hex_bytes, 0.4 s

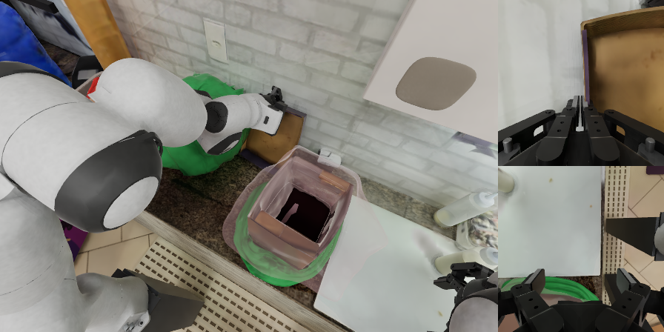R 343 493 2, 0 100 0, -49 0 -87, 85. L 105 551 579, 55 51 66, -29 86 -42, 3. Camera 793, 0 85 53, 100 -1 0

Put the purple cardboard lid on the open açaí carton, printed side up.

6E07A979D7B265789400382771F711808802804FFF
